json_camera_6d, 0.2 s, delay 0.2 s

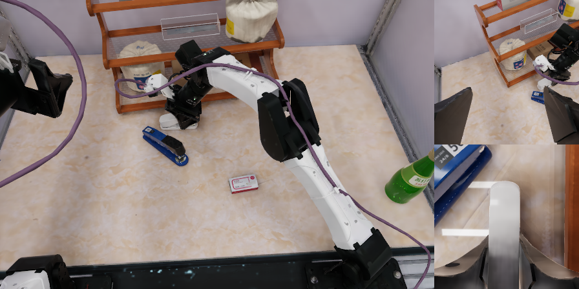R -103 -66 918, -60 49 63, -6 -81 58, 29. L -297 -126 539, 25 -75 61, 96 29 -3, 89. Camera 745, 0 -56 -83
{"right": {"position": [-0.103, -0.066, 0.918], "rotation": [-0.799, -0.310, -0.516, -0.058, -0.814, 0.578], "gripper": 0.029}, "left": {"position": [-0.297, -0.126, 0.539], "rotation": [0.153, -0.593, -0.790, 0.957, 0.289, -0.032], "gripper": 0.089}}

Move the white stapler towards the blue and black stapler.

{"right": {"position": [-0.104, -0.065, 0.919], "rotation": [-0.798, -0.311, -0.517, -0.060, -0.812, 0.581], "gripper": 0.054}, "left": {"position": [-0.297, -0.126, 0.539], "rotation": [0.153, -0.593, -0.791, 0.957, 0.289, -0.031], "gripper": 0.072}}
